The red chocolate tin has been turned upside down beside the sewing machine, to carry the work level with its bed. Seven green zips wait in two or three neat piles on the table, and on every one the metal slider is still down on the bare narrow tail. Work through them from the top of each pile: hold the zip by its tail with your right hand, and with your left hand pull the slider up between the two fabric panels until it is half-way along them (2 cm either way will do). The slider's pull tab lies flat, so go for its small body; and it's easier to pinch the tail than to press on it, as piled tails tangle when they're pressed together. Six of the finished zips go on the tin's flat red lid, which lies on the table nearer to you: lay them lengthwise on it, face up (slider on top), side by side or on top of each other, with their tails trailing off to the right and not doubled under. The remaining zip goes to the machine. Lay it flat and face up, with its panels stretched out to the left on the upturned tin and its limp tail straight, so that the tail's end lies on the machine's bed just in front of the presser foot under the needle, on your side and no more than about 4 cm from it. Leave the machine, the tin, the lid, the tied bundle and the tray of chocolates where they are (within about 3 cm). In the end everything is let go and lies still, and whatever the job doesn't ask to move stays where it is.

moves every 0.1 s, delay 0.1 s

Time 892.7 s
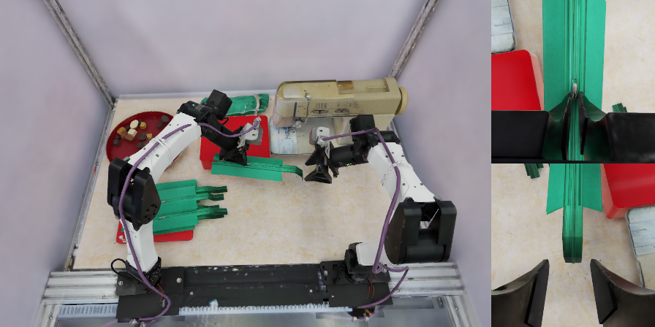C560 R535699352413548509513505599049 L494701362570570486483497401008

R501492503503500502500 L492499524501496500493
R501493503502500502500 L487495537502494500493
R501494503 L483495545502492500493
R500496502 L486496533502494500493
L485498531501494500493
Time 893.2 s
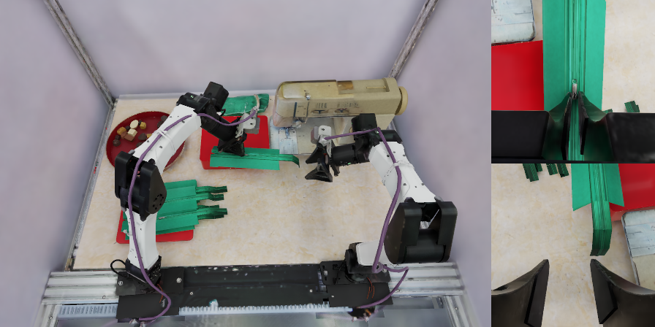C560 R535697353412546510512503599049 L491701375571570492491498400008

L485497531501494500493
L489495529502495500493
R500501500500502500500 L487497530501495500493
R499501500500504501500 L486498526500495501493
R499503501501509502500 L489496524500495501493
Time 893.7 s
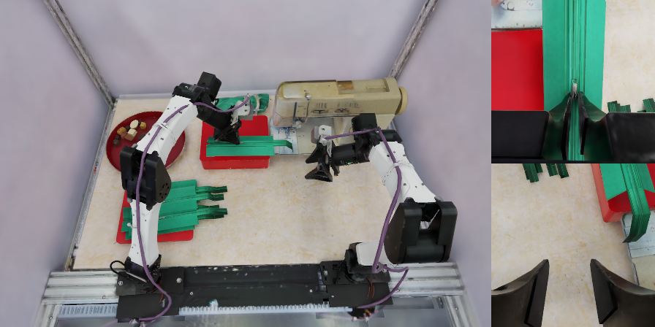C560 R535697353412546510513503599049 L488701385571570496496498400008

R498506501501514504500 L489498520500496501493
R498509501500519506500 L490503510499497501493
R497509506501523507500 L493506505
R497509511502526507500 L494517502
R497509515503528506500 L494528502
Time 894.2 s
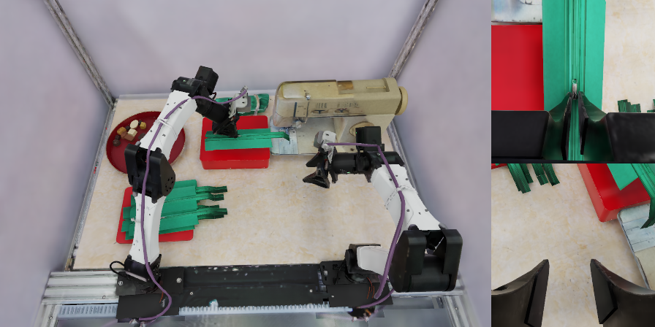C560 R534699351412540525529504596049 L487702389571570497499497400008

R498507518504529506500 L488527508
R500506521505531506500 L483514518507499499493
R502505522506532507500 L477498527510499498493
R503505522506533507500 L473497527509500498493
R504503522507533507500 L477505523507501498493
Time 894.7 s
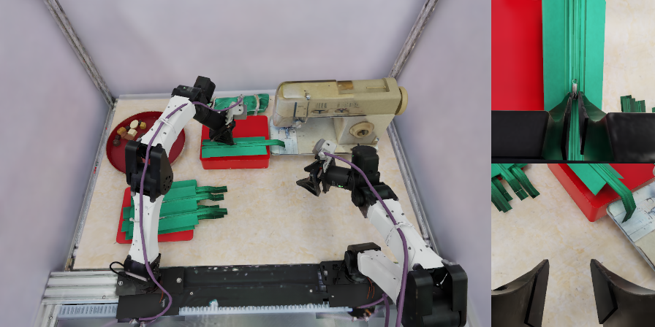C560 R530703351420532550554504584049 L481712392570572497502494400008

R505501522507532506500 L483511516505502498493
R508499521507529506500 L490514508503503498493
R510500521508530506500 L496514504502503498493
R511501520508530506500 L499514503502503498493
R510501517508527505500 L500513503502502498493
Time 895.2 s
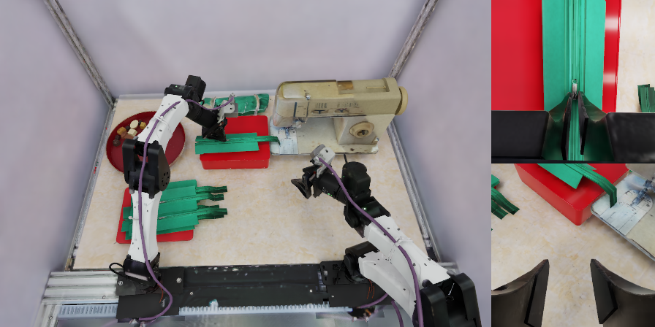C560 R528705354433527569572503569049 L476716395569572498502495400008

R511498517509529506500 L501509504503502497493
R513497518511532506500 L501506505503502497493
R512498517512534507500 L501502505504502497493
R514498517512536507500 L501500505504502497493
R518496518512536508500 L501500505503502497493
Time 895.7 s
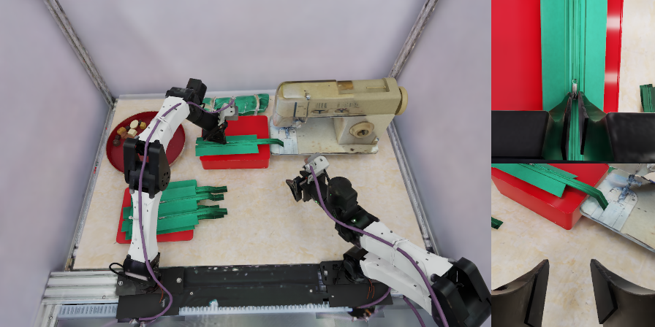C560 R525709355448521583585499553049 L476718395569572498502495400008

R521492517512535508500 L501500504503502497493
R522487515512530509500 L500500504502501498493
R522484512511525510500 L499501503
R520484509509519509500
R518488506507514508500
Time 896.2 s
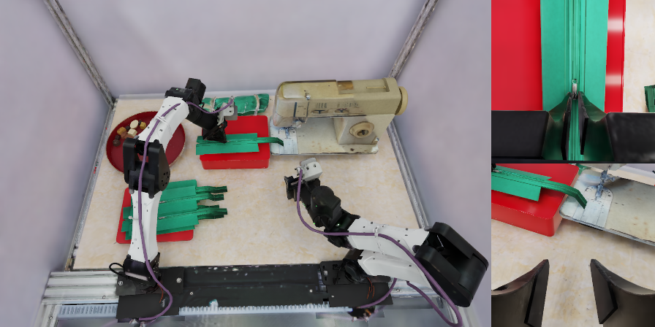C560 R526709359468514594595497532049 L476718396571571499501498400008

R515493503505511506500
R513496501503509505500
R511498501502508504500
R508496502502506503500
R506496502502504503500
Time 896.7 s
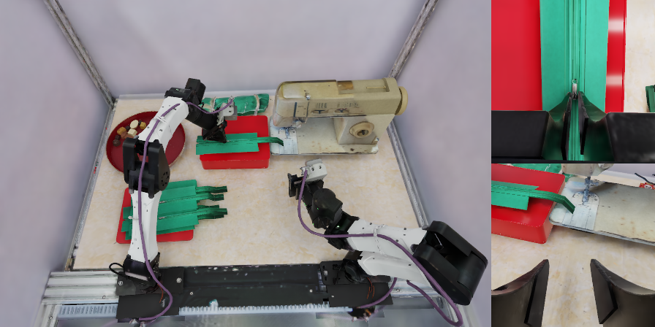C560 R528708360474510596597500526049 L476718397571570499500498400008

R503498501
hold
hold
hold
R499502499
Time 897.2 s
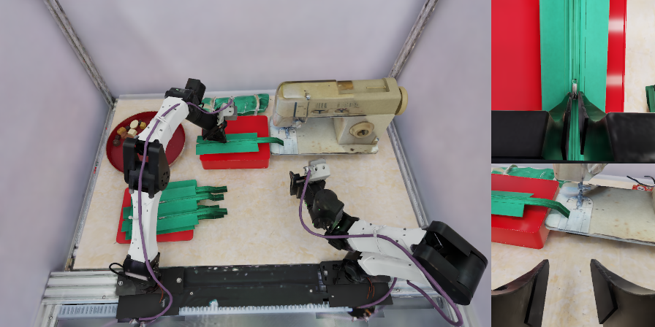C560 R530707361477508597597502523049 L476718396571570499500498400008

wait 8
L501500502
L501500505
L502501508
L502500510
L502496509
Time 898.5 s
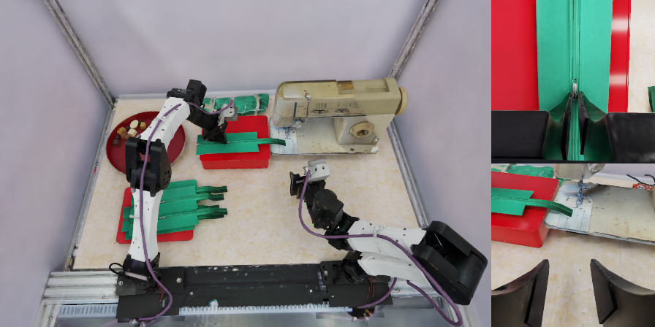C560 R530707360477508597597501523049 L476721398571571497500496400008

L501496506
L500498504
L500498503
L500498503
L500498503
L500498503
L500498503
L500498503
L500498503
L500498503
L500498503
L500498503
L500498503
L500498502
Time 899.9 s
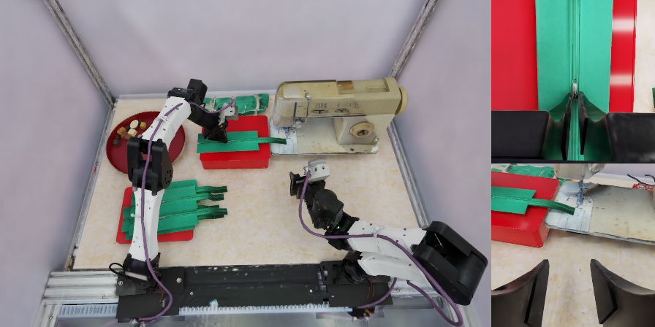C560 R530707360477508597597501523049 L477721399571571498500497400008

L500498502
L500498501
L500498501
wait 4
L500499501
L500500501
L500500501501500500514
L500500501501500500513
L500500501501500500511
hold
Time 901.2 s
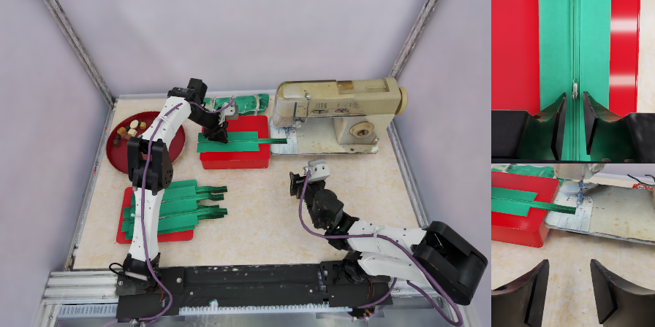C560 R530707360477508597597501523049 L477721400571570499500498400020

hold
L499501498
L499498498
L499494498
L499485497
L499475497
L499472497
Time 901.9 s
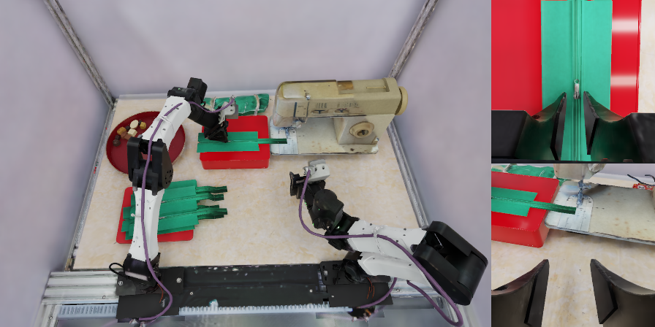C560 R530707360477508597597501523049 L477719400571570500500499400020

L499476495
L501490487495500501500
L505500481493500501500
L513502471493500501500
L522495462495500501500
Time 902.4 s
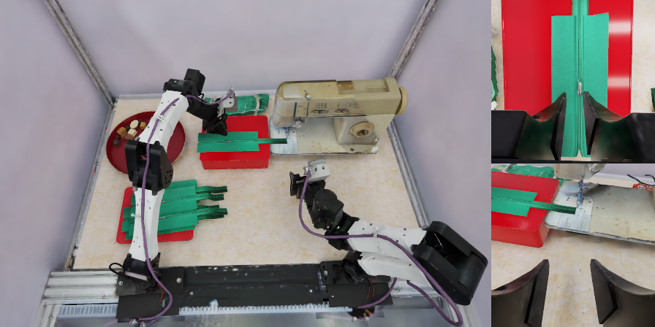C560 R530707360477508597597501523049 L477715399571570499501498400020

L523482469
L530468472506501499520
L530468474507500499520
L527478471504499500515
L521485477503498501500
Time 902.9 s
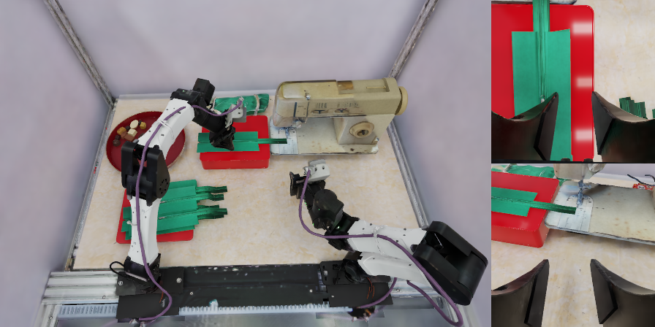C560 R530707360477508597597501523049 L485711385571570496499495400040

L519487482503498500500
L515488485503498500500
L514488485503498501500
L514486486503499501500
L513486487503499500500
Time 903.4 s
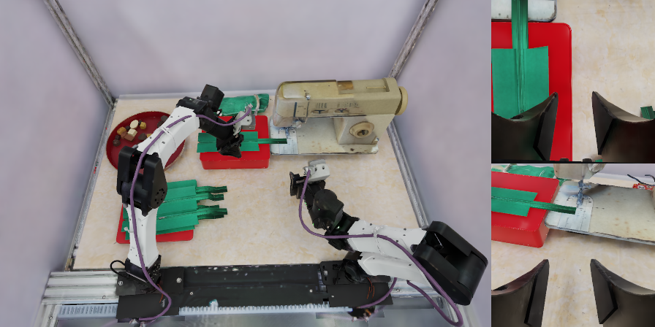C560 R530707360477508597597501523049 L491709378571571497500495400040

L510487489503499500500
L506490492
L506490493503499501500
L507490492
L508490489
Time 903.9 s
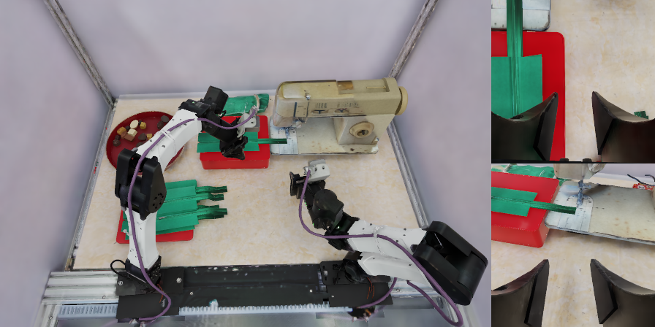C560 R530707360477508597597501523049 L493708376571571497501496400040

L508490489
L506489492
L504490495
L503491497
L502492497
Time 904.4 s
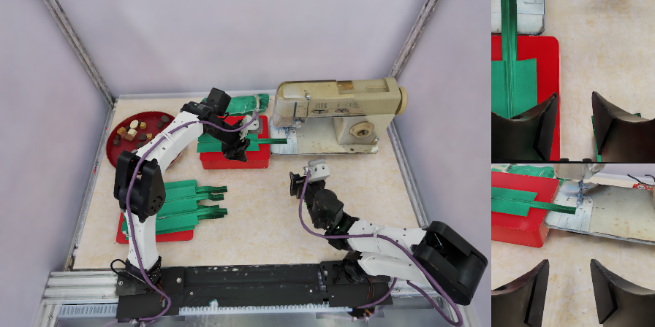C560 R530707360477508597597501523049 L494708374571571497500496400040

L502492496
L502492496
L502492497
L502494498
L501498500
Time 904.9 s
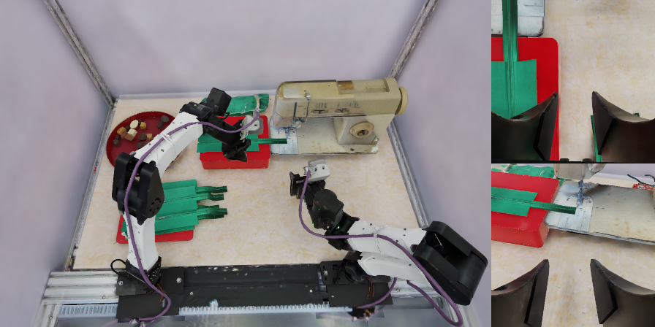C560 R530707360477508597597501523049 L495705373571571499501498400040

hold
L500503500
L500503500
L500503500
L500502500
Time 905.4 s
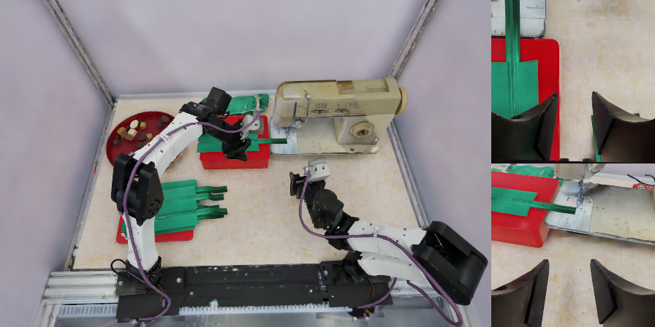C560 R530707360477508597597501523049 L495705373570571500501499400040

L500502500
L500502500
hold
hold
hold
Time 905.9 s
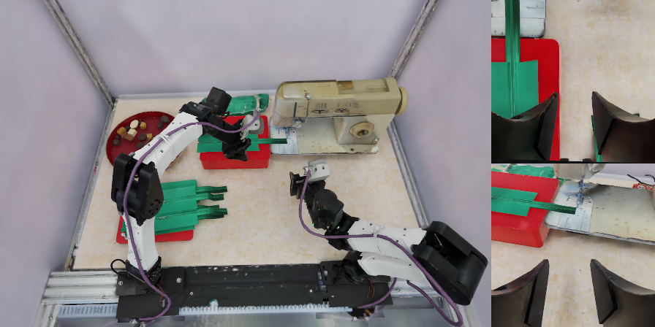C560 R530707360477508597597501523049 L495705373570571500501499400040

hold
hold
hold
hold
hold
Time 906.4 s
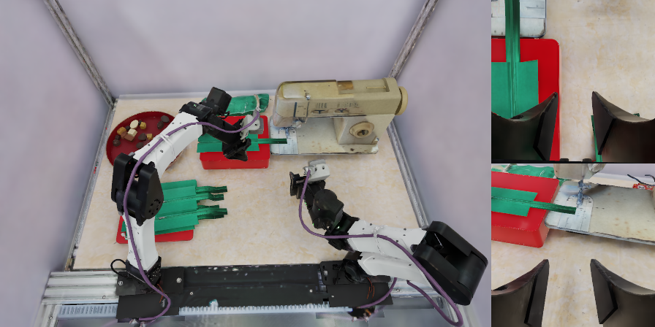C560 R530707360477508597597501523049 L495705373570571500501499400040

hold
hold
hold
hold
hold
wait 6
done
